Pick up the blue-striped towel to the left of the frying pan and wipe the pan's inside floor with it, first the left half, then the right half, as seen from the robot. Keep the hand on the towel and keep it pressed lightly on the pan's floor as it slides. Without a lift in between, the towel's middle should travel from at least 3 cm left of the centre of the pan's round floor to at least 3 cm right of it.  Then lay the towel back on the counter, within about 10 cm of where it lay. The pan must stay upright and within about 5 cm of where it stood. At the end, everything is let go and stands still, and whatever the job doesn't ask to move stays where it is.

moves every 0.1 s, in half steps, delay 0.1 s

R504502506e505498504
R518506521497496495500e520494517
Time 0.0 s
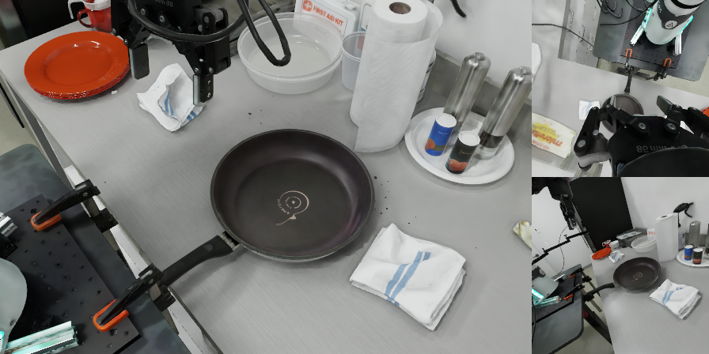C551 R471587345491597477418506557089e388480292

R539516547496492488500e540488538
R561528583493486483500e567482564
R576542622492480479500e596480592
R582562661493474477500e623484620
R576584699497470478500e641496643
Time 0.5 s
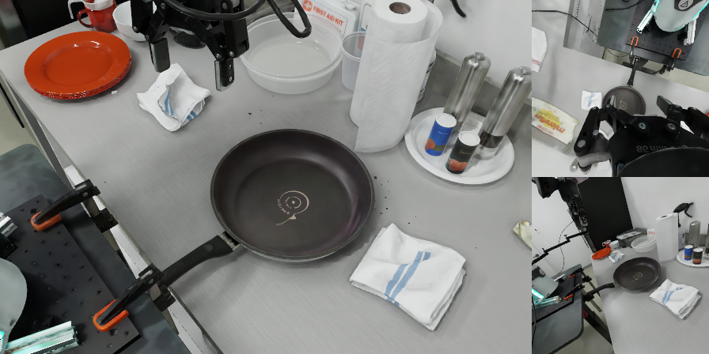C551 R479592358504597477414515549089e396479300

R556610733502466480500e653512662
R538590679502476488500e619516625
R514606696507474492500e619532632
R487620719515470494500e617550639
R450640755523464499500e617570650
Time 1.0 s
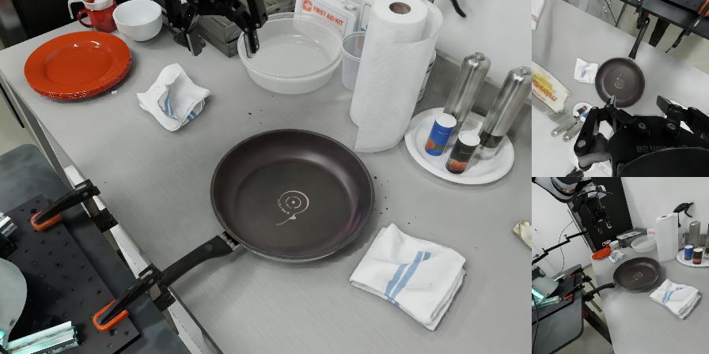C551 R483609394518597483408522531089e416481322

R451612694518474502500e590560618
R423622696520476509500e587574619
R405622694525476513500e582586615
R375626703530476516500e577600618
R402596651523484514500e557580588
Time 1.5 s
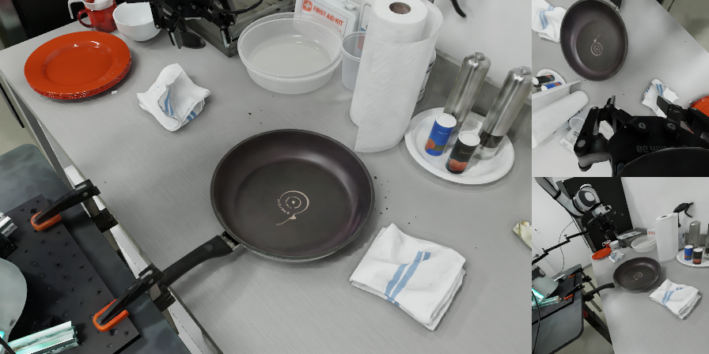C551 R465632431514599502402513515089e430492342

R396590637522488516500e549582581
R404574620522490516500e542578571
R408562609522492516500e535572560
R428546584517494512500e525558546
R460528557510498508500e517538531
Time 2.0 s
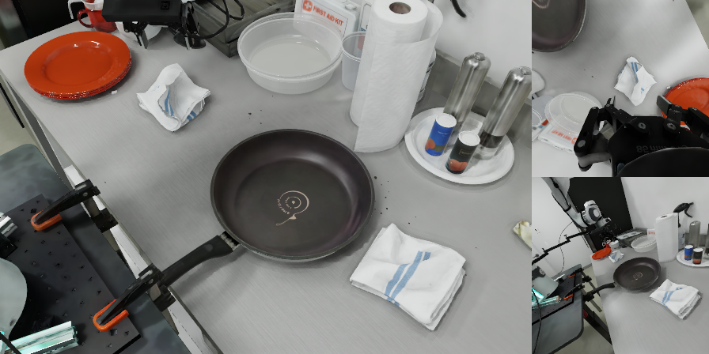C551 R443647451501599515400500507089e437504355

R488510536506500502500
R503500524
R506494519
R503494516
R504496514
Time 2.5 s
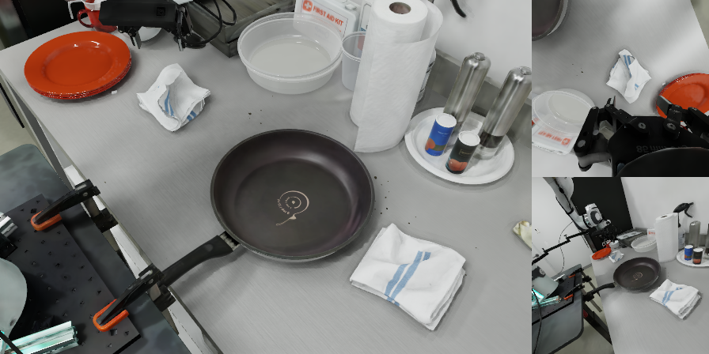C551 R442648453501599516400499507089e439508358

R501498511
R499500508
R499502504
hold
hold
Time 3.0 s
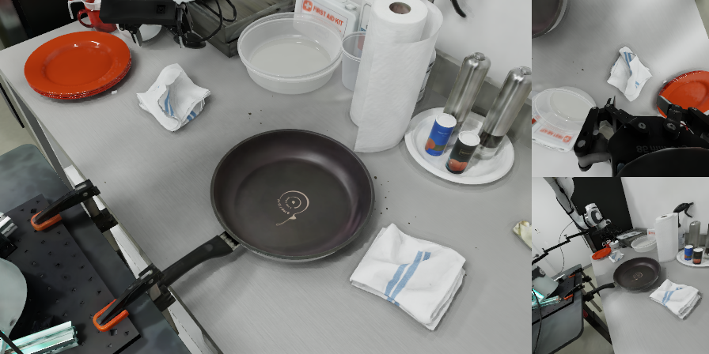C551 R442648454501599517400500508089e439508358

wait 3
R499520479494500500500
R498540455487498502500
R497554440483498501500
R500570430477498501500
R502574431475496500500
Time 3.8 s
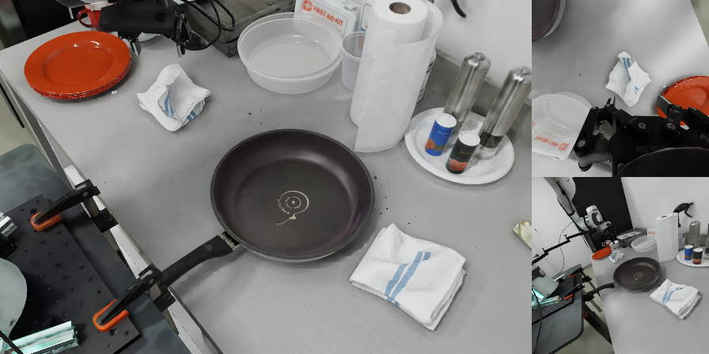C551 R441654449500599512400499507089e440511360

R503568440477496499500
R504562461484496499500
R507554479488496498500
R510546489490498497500
R511540493492498498500
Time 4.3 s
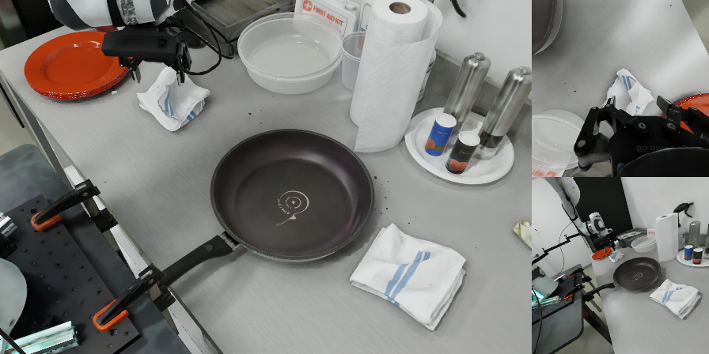C551 R440666442498600503400498507089e442516363

R510534495493498496500
R510528495495498496500
R510524495495498496500
R510522495
R510522495
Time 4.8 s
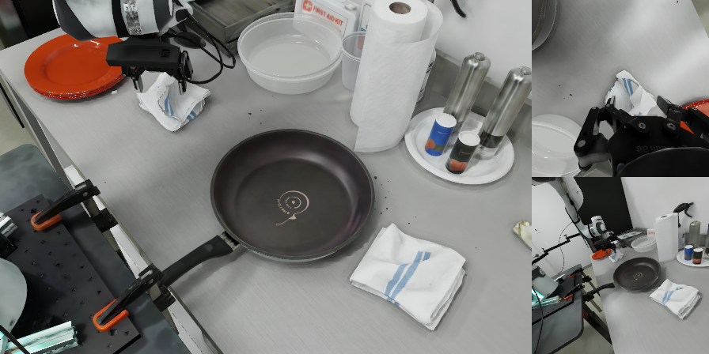C551 R440671442498600502400498506089e442520365

R509520497
R509514497
R509508499
R509504497
R509502497
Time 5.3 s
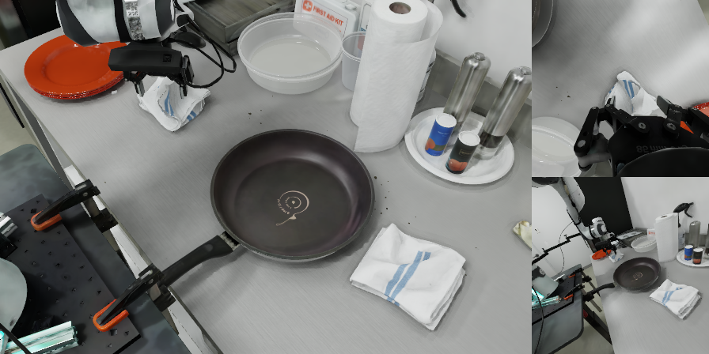C551 R440673442498600501400498505089e442522366

R508502496
R508502496
R506500496
R505500497
hold
